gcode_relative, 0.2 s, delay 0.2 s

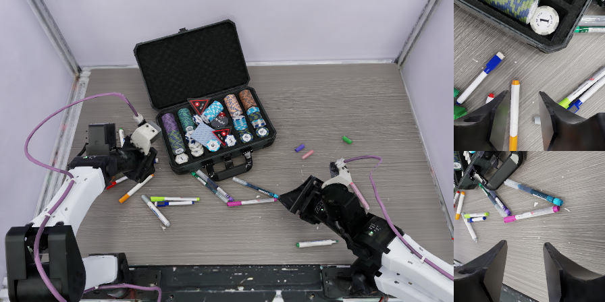R 186 -128 104, 72 44 -53, -8 -71 -70, 41. L 299 248 96, 54 -45 -72, -66 -75 -3, 31. Camera -159 8 951, 50 2 -86, -1 -100 -3

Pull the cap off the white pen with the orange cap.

T1 G91 G1 X0.8 Y1.6 Z0.4 A0.4 B0.3 C-0.5 S42.0
T2 G91 G1 X-1.4 Y8.1 Z-3.5 A0.0 B0.1 C0.0 S31.4
